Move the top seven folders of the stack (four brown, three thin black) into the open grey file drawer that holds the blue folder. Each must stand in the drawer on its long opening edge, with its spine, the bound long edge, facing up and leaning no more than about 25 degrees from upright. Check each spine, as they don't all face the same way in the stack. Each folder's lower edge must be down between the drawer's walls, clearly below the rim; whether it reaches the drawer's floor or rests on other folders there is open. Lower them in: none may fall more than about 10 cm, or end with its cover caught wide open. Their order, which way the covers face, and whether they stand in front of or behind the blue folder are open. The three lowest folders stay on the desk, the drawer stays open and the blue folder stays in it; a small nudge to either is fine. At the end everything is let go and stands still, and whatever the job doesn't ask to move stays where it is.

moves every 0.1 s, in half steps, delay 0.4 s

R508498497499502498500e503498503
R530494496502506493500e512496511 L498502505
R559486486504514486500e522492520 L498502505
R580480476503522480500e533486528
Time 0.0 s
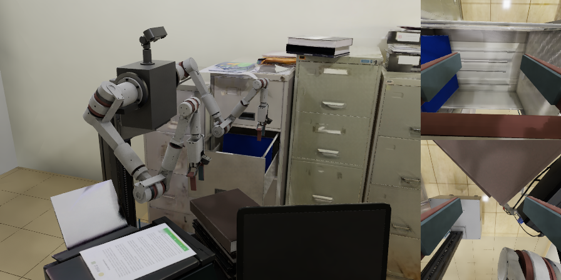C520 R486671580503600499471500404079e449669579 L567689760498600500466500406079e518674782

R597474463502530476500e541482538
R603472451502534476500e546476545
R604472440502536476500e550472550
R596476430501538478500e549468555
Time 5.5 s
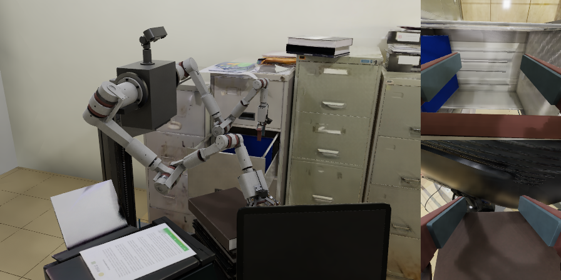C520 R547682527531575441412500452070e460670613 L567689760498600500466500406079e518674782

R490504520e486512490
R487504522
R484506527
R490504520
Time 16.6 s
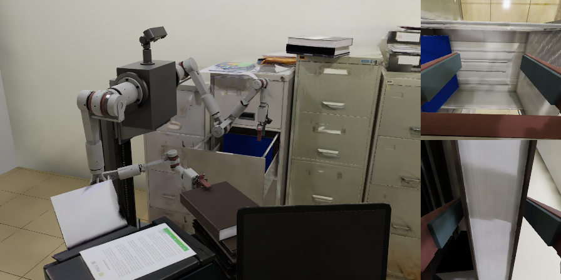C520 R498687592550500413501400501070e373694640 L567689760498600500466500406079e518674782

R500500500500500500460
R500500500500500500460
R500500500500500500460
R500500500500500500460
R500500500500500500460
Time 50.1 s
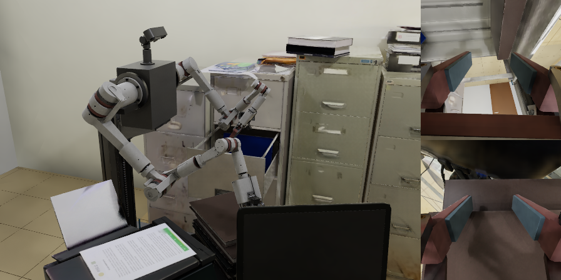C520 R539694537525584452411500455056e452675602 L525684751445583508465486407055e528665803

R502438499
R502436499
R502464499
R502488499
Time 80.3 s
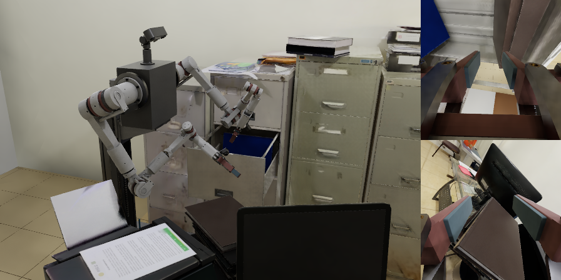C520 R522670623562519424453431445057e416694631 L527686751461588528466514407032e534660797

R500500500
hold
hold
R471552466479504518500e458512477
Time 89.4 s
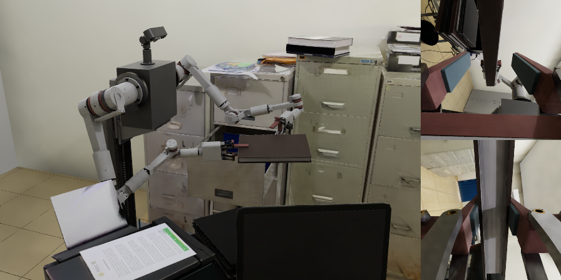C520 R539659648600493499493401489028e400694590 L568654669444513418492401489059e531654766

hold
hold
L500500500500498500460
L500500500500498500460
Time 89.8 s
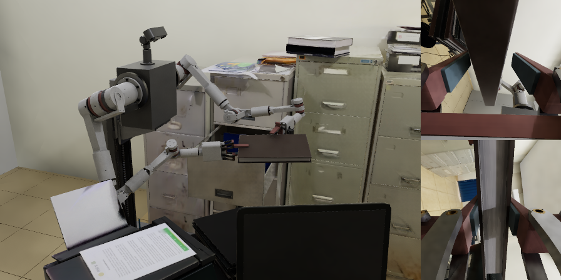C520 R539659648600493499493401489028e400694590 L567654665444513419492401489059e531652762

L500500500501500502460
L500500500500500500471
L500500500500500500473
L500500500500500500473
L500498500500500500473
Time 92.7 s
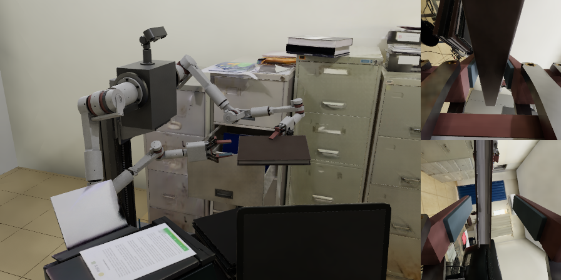C520 R522658652599490505490401489057e384693587 L567656666444515419493401486028e531652762

L506476523511504496490e517480507
L512452545523506492490e533460514
L519434565532506489490e546438522
L526418586543504485490e554420527
L531412599549498483490e553408530
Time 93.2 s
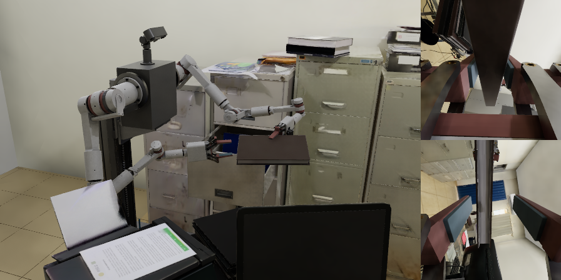C520 R522658652599490505490401489057e384693587 L567655668442519420492402482028e534649763

L532406608551492482490e548404534
L532406614551486482490e543400538
L531410610547482483490e534406537
L526420597541480483490e526418531
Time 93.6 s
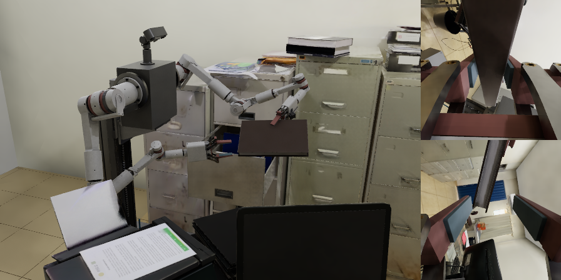C520 R522658652599490505490401489057e384693587 L571638686443547433483413453028e543635768

L519436576531482485490e518438526
L511464543516488492490e508466516
L505486515506494498490e502490506
L503498503
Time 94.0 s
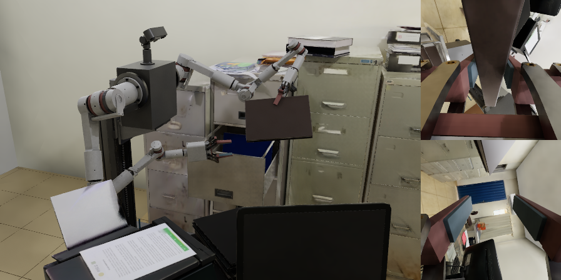C520 R522658652599490505490401489057e384693587 L577618711459576450482439423028e550617775

hold
hold
hold
L497504503504498501490e501502502
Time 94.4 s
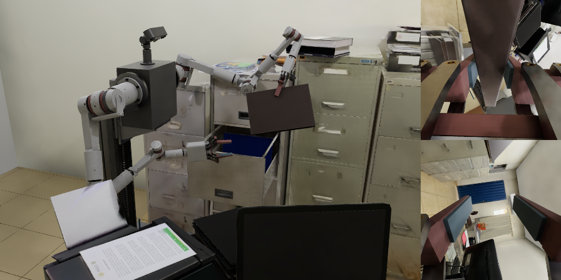C520 R522658652599490505490401489057e384693587 L578615714463580452483444419028e552612777

L486516507511496502490e501504508
L471532514524496502490e503508514
L458550525536496504490e503508520
L447562536544496505490e504508524
L436574546554496504490e504510528
L426586560563496503490e503512531
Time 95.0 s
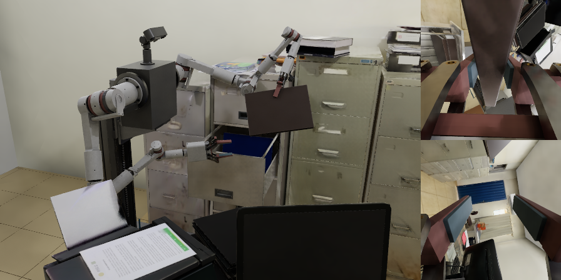C520 R522658652599490505490401489057e384693587 L573620716462584462486454412028e552613779

L420592575567496504490e503516533
L421588588568494501490e501516534
L418584599570498499490e501518532
L426572603567500497490e499518528
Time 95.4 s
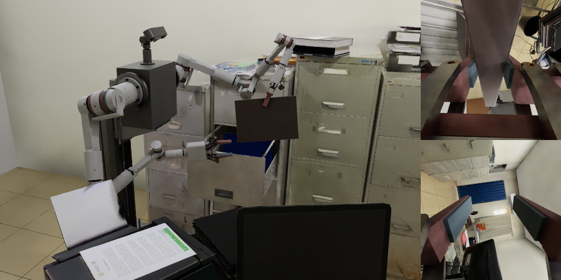C520 R522658652599490505490401489057e384693587 L558636727460592498489493401028e553615785

L429560606564502496490e499516526
L439546598556502495490e498514524
L452532585547502496490e498512520
L466520565537502495490e498510513
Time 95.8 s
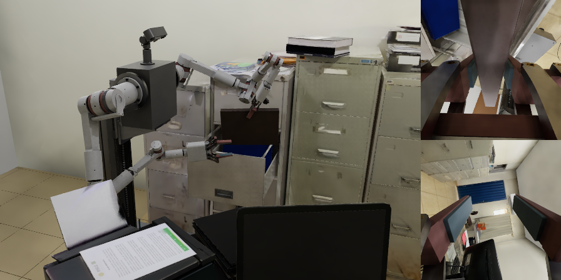C520 R522658652599490505490401489057e384693587 L543651744460584536490535407028e553618790

L482512538521502495490e499506509
L495504515509500497490e499502504
L499500504
hold
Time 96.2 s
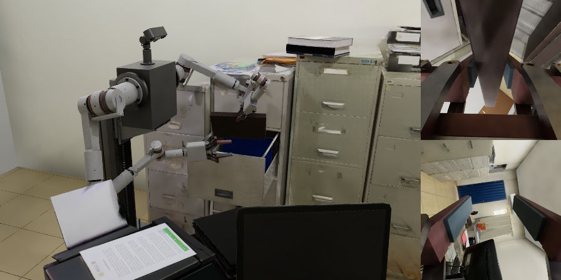C520 R522658652599490505490401489057e384693587 L532658762463568563489564424028e553620794

L503500503
hold
L502510499499498498490e499508503
L499536492491502503490e491532505
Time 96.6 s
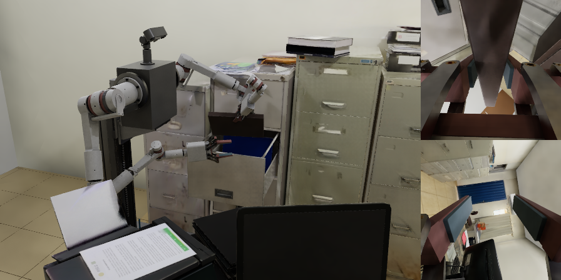C520 R522658652599490505490401489057e384693587 L531658763463566565488566426028e552621794

L498568484480506509490e482562509
L494596477474508511490e472588512
L493620473469508513490e459608515
L489632474467510514490e445618519
L486636479466510512490e432620524
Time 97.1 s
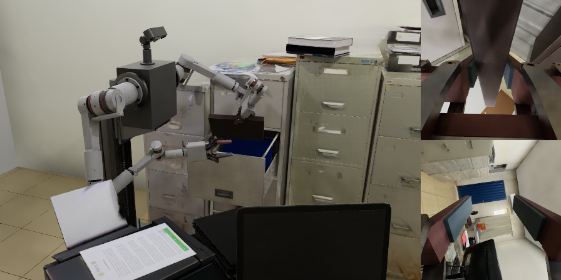C520 R522658652599490505490401489057e384693587 L531669761463572559484558420028e549631796

L485634486467508509490e423616529
L482624498472506506490e420604531
L484610508478506504490e419590529
L486594514484506502490e426574526
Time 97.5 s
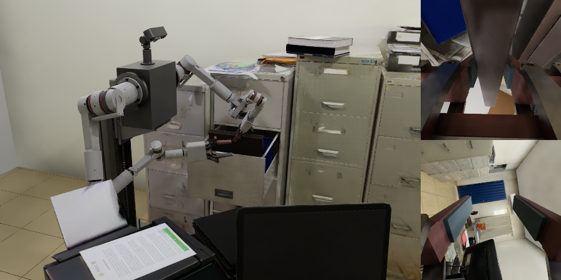C520 R522658652599490505490401489057e384693587 L530696755461581543472534410028e537653801

L488570515489504500490e442552521
L491538512494502500490e464530513
L496514506e487510505
hold
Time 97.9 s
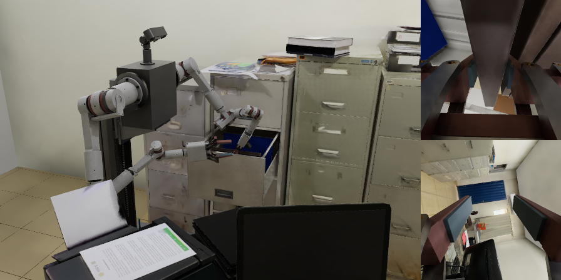C520 R522658652599490505490401489057e384693587 L528718757461587531467519407028e524669805

hold
hold
hold
L502500499500500500514
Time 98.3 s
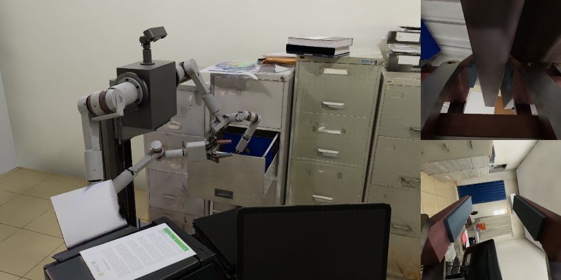C520 R522658652599490505490401489057e384693587 L527721757461587530466517407028e519674807

L502500499500500500511
L500500500500500500509
hold
hold
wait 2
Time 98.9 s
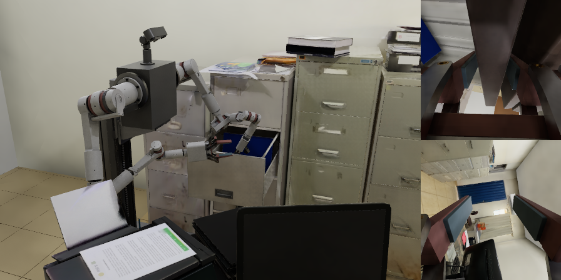C520 R522658652599490505490401489057e384693587 L527721758462587530466517407037e519673807

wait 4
L501478496e509494495
L502426487499498503500e528478484
L503374480e548460473
L507352485e556448465
L509364495498502494500e551448469
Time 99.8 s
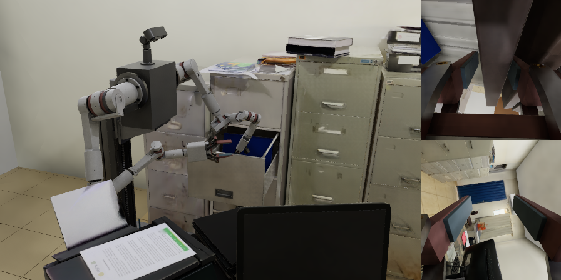C520 R522658652599490505490401489057e384693587 L527719758461587530467517407037e521672806

L506414500498504494500e532466482
L504464501e512486492
L502494499
hold
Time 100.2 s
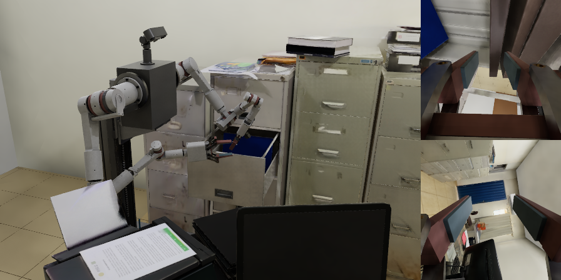C520 R522658652599490505490401489057e384693587 L528689755462588529467517407037e529664801

hold
hold
R524502466510512503500e511506519
R571512383531538510500e532518561
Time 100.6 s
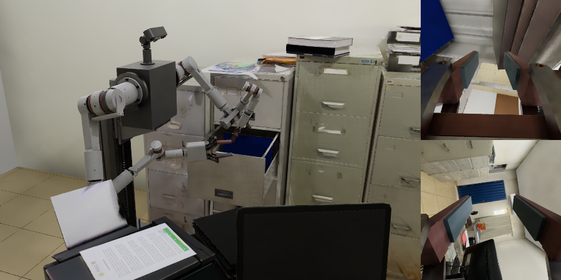C520 R523659650599490503491401488057e387694592 L528686755462588529466516407037e532661799

R599538301557566518500e554526604
R580576272574578523500e564522628
R539602310571570521500e557510620
R509584388548546515500e537502580
R500532464517516507500e513500531
R501506496
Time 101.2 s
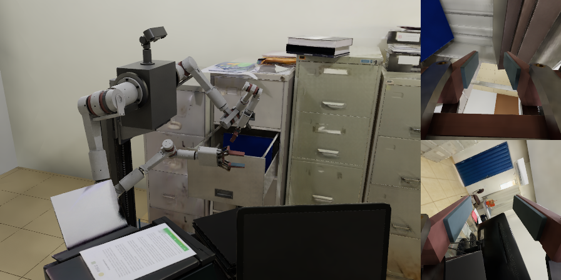C520 R538671610589513457489413452057e394697605 L528686755462588529466516407037e532661799

hold
hold
hold
R505504477504506499500e509500497
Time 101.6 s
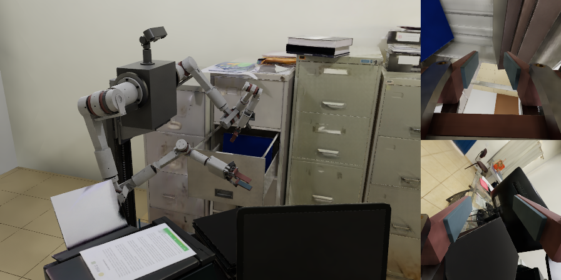C520 R539679601581525447486420441057e400698616 L528686755462588529466516407037e532661799

R518516419513520500500e536496489
R529530350526538501500e571490479
R528536293539554497500e603480468
R520538268550564493500e621466459
R506540273561570491500e633452457
R496538310566570487500e633440457
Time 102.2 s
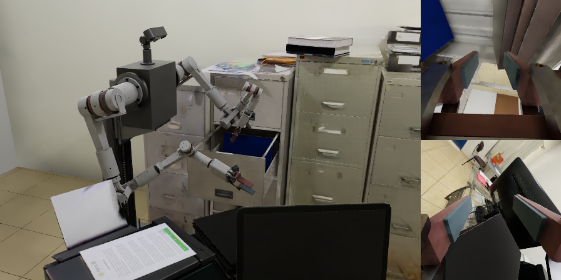C520 R542683584573531439477427436057e408696613 L528686755462588529466516407037e532661799

R496534357569566484500e627428457
R501528406568560482500e613424460
R506518451562548484500e594428467
R512508481549532489500e568440476
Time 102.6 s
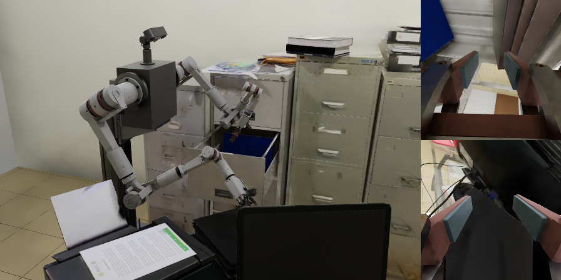C520 R543693538540558429437460433057e433687605 L528686755462588529466516407037e532661799

R511502496527518493500e538464487
R506498500509508497500e513486495
hold
hold
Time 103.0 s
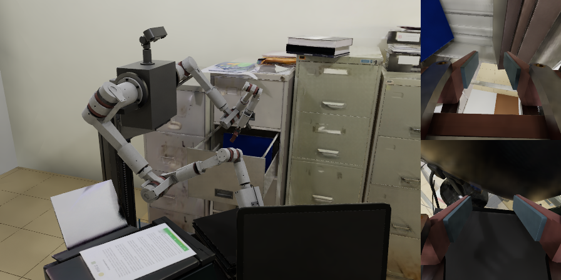C520 R543699524525583449413496451057e452675599 L528686755462588529466516407037e532661799

hold
hold
R506510498506498504500
R513518495511498507500
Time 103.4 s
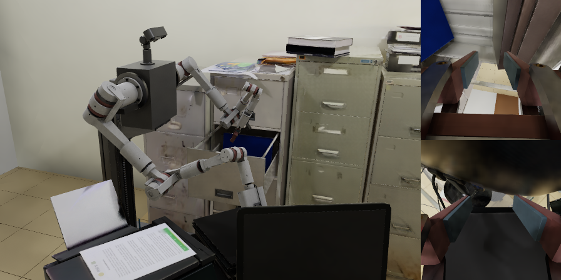C520 R544698525524584452411499454057e456670597 L528686755462588529466516407037e532661799

R511512496508500504500
R509514497508500504500
R509522497508500504500
R511522494508500504500
R507518495506500504500
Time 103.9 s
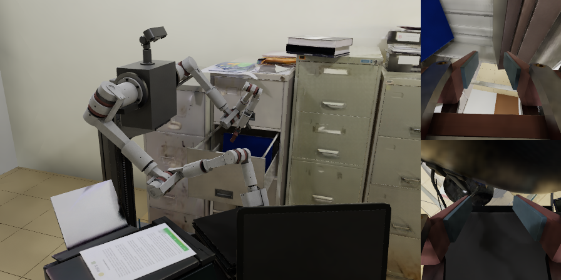C520 R546702525522588458412499453057e459668595 L528686755462588529466516407037e532661799

R499516503
R493520511
R494514508
R493504511
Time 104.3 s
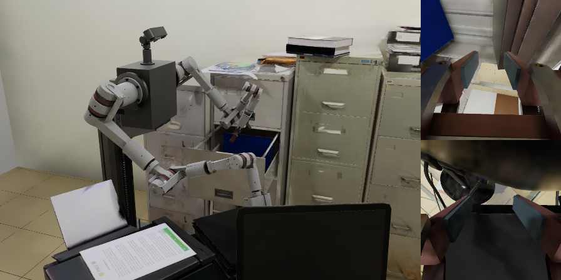C520 R547706525519591462412499453057e460666594 L528686755462588529466516407037e532661799

R490500520
R488502526
R489502523
R490500520
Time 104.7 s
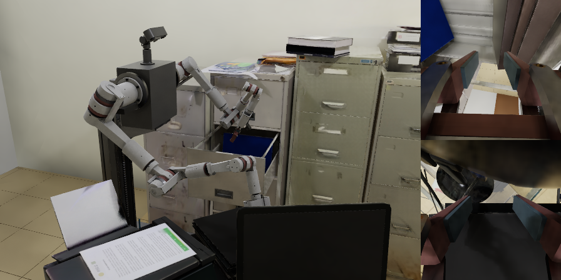C520 R546708526519590462411499454057e459667595 L528686755462588529466516407037e532661799

R487502524
R487502524
R489502523
R489502523
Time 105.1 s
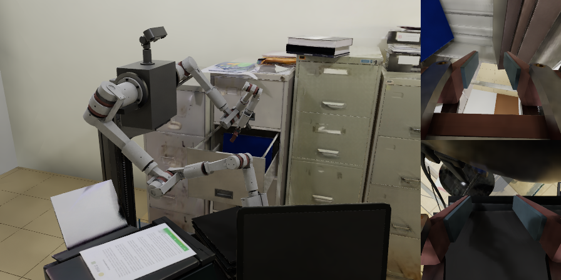C520 R544707529520590461411499454057e458669597 L528686755462588529466516407037e532661799

R486502526
R486502526
R489502523
R490502520
